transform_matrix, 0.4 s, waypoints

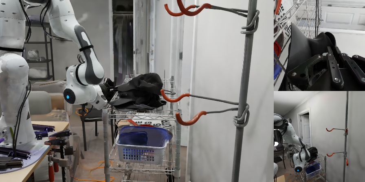R 411 292 93, 48 87 -10, 1 11 99, 11. Camera 575 -1095 417, -3 97 -23, 100 4 0
matrix: -0.877 0.013 0.480 0.411 0.478 0.112 0.871 0.292 -0.043 0.994 -0.105 0.093; gripper: 0.011

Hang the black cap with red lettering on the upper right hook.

matrix: -0.874 0.026 0.486 0.415 0.486 0.111 0.867 0.293 -0.032 0.993 -0.109 0.123; gripper: 0.000
